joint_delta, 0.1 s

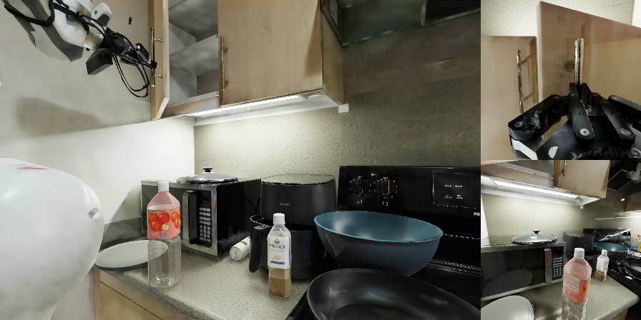R joints 13 -12 36 -97 -69 121 82, 508 388 655, 97 -15 -18, 15 99 0, 13. Camera -39 -291 316, 86 51 0, 51 -86 -1

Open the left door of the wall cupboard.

R515553576558456368524487
